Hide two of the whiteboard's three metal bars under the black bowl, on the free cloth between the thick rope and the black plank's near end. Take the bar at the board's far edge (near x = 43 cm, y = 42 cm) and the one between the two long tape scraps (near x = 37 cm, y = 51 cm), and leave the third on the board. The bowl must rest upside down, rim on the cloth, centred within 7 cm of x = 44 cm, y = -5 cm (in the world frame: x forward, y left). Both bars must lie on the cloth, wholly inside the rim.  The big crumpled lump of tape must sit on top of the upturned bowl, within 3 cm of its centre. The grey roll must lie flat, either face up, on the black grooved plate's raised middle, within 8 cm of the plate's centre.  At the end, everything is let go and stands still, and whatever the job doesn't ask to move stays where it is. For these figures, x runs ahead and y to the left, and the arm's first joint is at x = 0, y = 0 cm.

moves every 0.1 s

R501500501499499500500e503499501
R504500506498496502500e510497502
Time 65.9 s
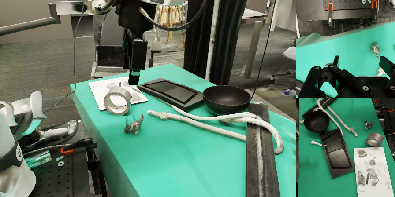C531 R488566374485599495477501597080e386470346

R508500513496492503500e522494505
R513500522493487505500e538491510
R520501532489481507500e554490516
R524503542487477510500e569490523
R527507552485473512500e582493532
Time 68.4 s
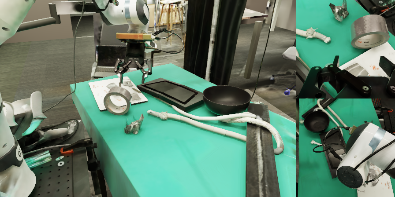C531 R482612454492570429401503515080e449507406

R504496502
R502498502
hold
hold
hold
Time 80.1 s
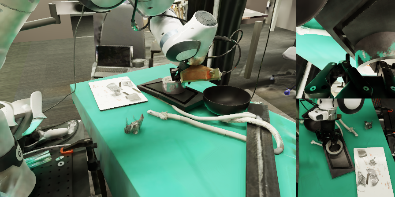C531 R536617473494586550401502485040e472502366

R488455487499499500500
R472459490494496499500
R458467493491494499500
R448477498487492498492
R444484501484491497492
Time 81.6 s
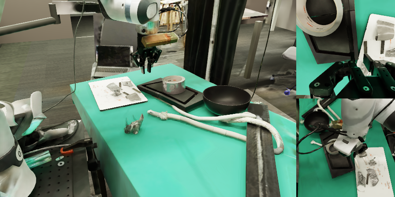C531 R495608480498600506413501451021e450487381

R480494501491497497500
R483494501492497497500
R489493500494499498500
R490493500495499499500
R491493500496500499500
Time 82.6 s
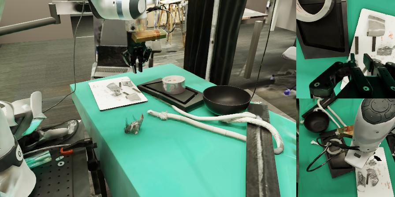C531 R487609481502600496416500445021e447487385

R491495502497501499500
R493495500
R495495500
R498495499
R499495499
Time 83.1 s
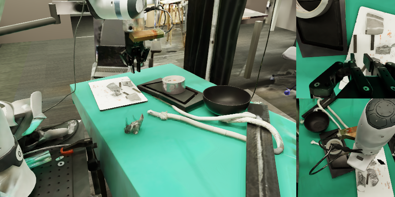C531 R485609482503600495416500445021e446487386

R499495499
R499494499
R498495500
R498496500
R498497500
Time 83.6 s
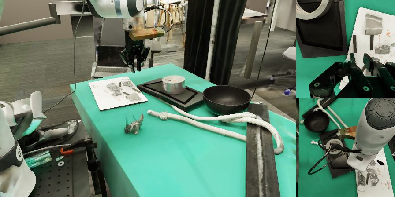C531 R485608482503600494416499446021e446487386

R499498499
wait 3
R499511498500497501500
R499524496500495501500
R499533495500493501500
R499540496501492501500
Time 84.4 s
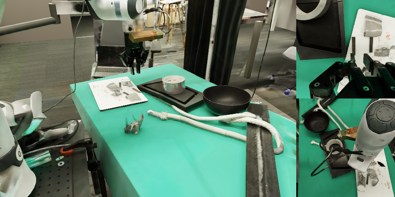C531 R485611480503600492417498444021e447488387

R500541498502492502500
R501538500502493502500
R501534501502495501500
R502530502503496501500
R501522503503497500500
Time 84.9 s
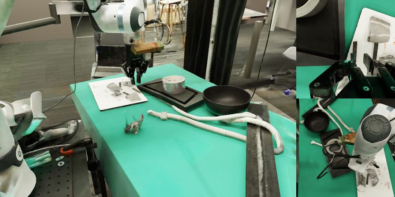C531 R485622479502600492420497441021e451492389

R500520503502497500500
R500518503502497500500
R499516504502498500500
R499517504503498500500
R500517504503498500500
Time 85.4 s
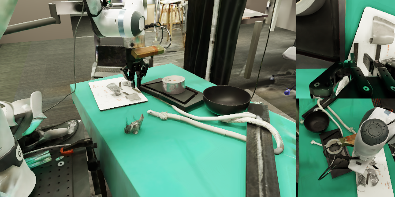C531 R485625479503600492420497440021e452494390

R500517503
R500517502
R499518502
R499515503
R499513503
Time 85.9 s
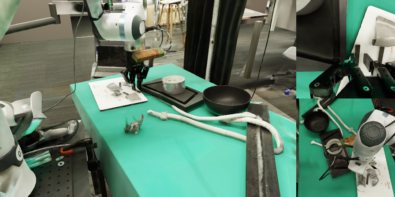C531 R485628478503600492421497439021e453495391

R499510503
R499509503
R499508503
R499508502
R499506501
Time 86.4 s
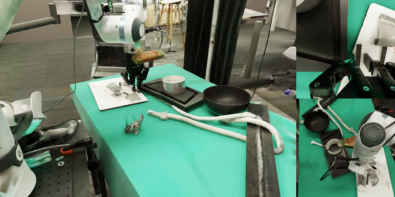C531 R485630479503600494421498439021e453496391

R499503501
hold
hold
hold
hold
R500500499499500500479
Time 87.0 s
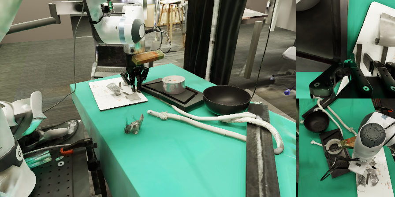C531 R485631479503600494421499438020e454496391

R500500499499500500479
R500500499499500500481
R501500499499500501490
R501500499499500501490
R501500498499500501490
R501489498
R501477498
R504466490500501500490
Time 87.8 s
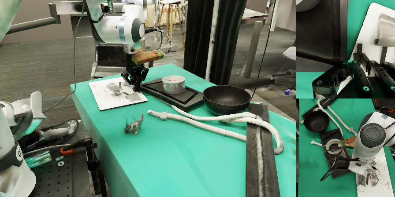C531 R486630479503600493421498439009e453495391

R505456482500502500490
R507455470501504501490
R506458459500506501490
R506466451500507501490
R505472447500507501490
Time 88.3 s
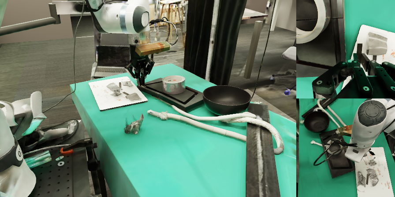C531 R491618470504600493417499444010e449488383

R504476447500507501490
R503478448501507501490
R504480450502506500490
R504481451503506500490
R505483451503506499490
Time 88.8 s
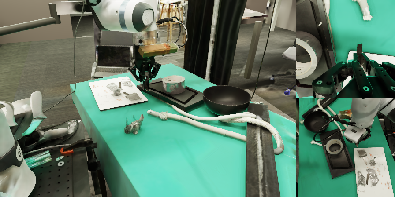C531 R496614452502600492412498452008e444480374

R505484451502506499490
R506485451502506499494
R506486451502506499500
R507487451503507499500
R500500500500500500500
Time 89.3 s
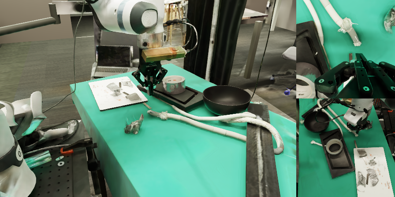C531 R501611435501600492408498460000e438476368

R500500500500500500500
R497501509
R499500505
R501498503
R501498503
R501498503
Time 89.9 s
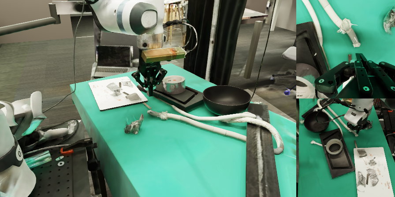C531 R500612436501600492409498459000e438476368

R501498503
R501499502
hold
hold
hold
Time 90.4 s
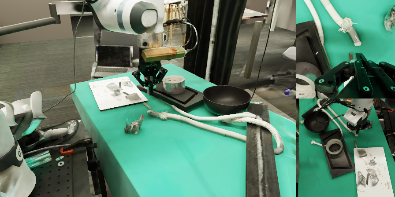C531 R501611437501600492409498459000e438476368

hold
hold
hold
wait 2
R497505509500498500534
R494511518501496500534
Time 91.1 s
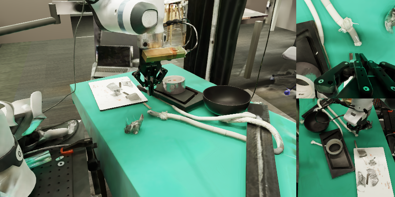C531 R501612437501600492409498458007e439476369

R492516525501494500532
R491519529502494500523
R493522528502494499513
R495523526503495499505
R498524520502496499500
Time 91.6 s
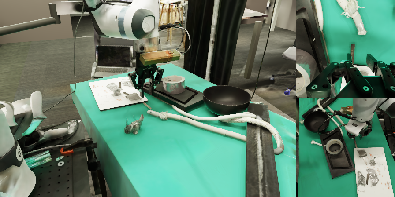C531 R497618445502600492412498452034e444480372

R500524515502497499500
R502523510
R502521507
R502516505
R502513505
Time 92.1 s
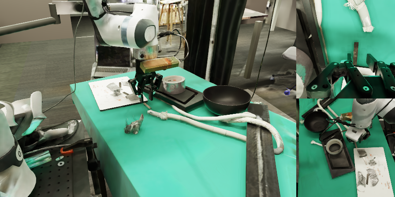C531 R497625447502600493413498450034e449484374

R502511504
R502510504
R502510504
R502511504
R502509504
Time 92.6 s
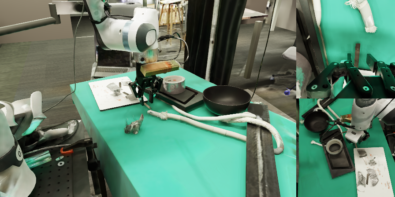C531 R497628447502600493413498450034e451485375

R501508504
R501508503
R501506503
R501504503
R501503504
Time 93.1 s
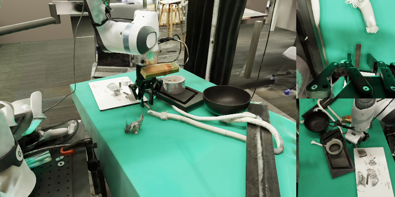C531 R497630447501600493413498450034e452486376

R501502504
R501502504
R501502503
R501502502
hold
hold
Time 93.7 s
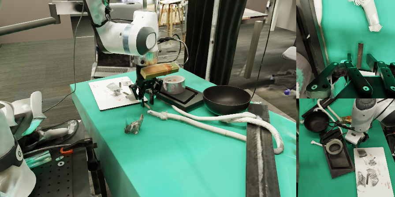C531 R498630448503600494413499450034e452486377

hold
hold
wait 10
R499499499500500500508
R498499498500500500508
R498500498500500500506
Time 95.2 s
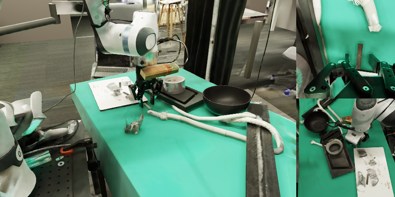C531 R497631448503600494413499450042e452486377

R498501497
R499500498
hold
R500499498500500500460
R500499498500500500460
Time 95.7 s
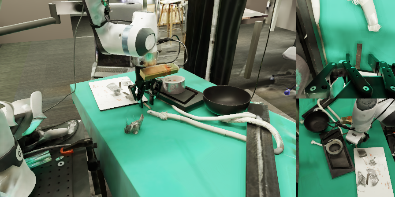C531 R497631448503600494413500450035e452486377

R500500498500500500460
R500501498500500500470
R499499497500500501480
R499499497500501501489
R499499497500501501491
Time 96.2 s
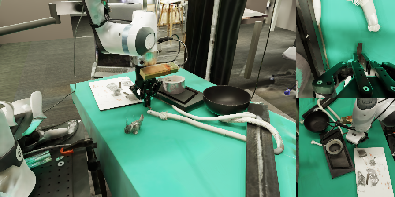C531 R497630448503600494413500450009e451485376

R498499497500500501491
R498488497500500501491
R498477497
R500465491500501501491
R501456484499502501491
R504456472499503501491
R505460463499504500491
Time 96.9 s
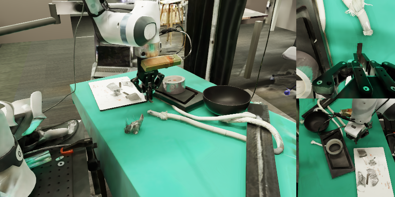C531 R500620444503600495411501454009e446481372

R505467456499505501491
R505473453499506501491
R504478453499506501491
R505480454499505501490
R505483455499505501490
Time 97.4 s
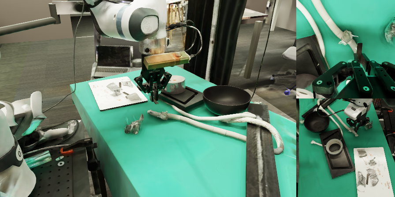C531 R504613428504600495407502462009e436475366

R506484455500505501490
R507485454500505501490
R508486454500506501490
R508488455500506501490
R508489456501505501490
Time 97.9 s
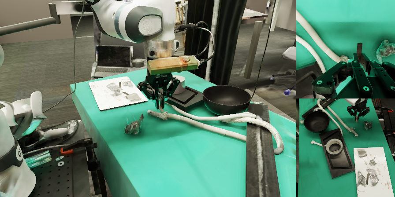C531 R509609410503600494404501471009e430472362

R508491457501505501490
R509492457501505500490
R510493457501505500490
R510495458502505500490
R511496459502505500490
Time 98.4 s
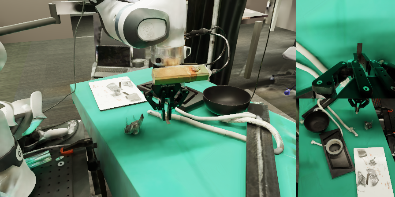C531 R513608392503600493402501480009e427470358

R512498459502505500490
R512500460502505499490
R512501461502505499490
R511503464502505499490
R511505466502504500490
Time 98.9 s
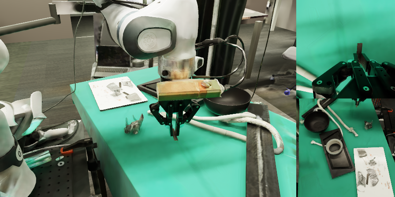C531 R517610376503600493401502490009e428470355

R510508472502503500490
R510511476
R510515482
R509518486
R508520492
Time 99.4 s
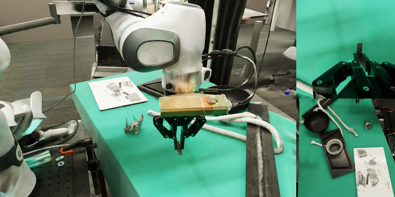C531 R519613367503600494400503494009e431471353

R507520496
R506516499
R506514500
R506512500
R506510500
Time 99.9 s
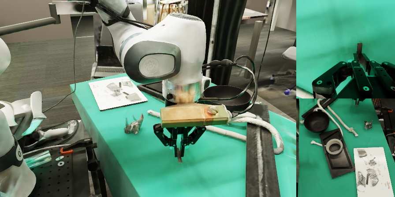C531 R519618366503600495400502493009e435473352

R506511500
R506511500
R506509500
R506509500
R506508501
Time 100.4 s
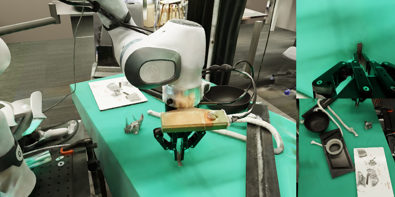C531 R519621365503600495400502492009e437473352

R506506501
R506505501
R506503501
R506503501
R506502501
R506502501
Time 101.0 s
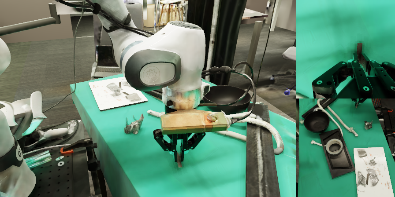C531 R519622365503600495400502492009e438474352

R506502501
R506502502
R505501502
R503501501
hold
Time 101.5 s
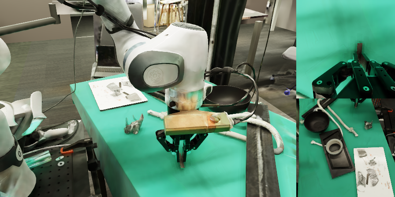C531 R521622366503600495400502492010e440474352

hold
hold
hold
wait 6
R499499500499501500514
R499499499499501500511
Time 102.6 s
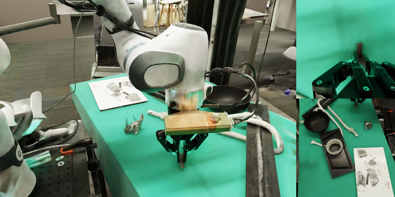C531 R521623366503600495400502492013e440474352

R497488503500501500511
R496478506
R491471517
R486467529
R481469539
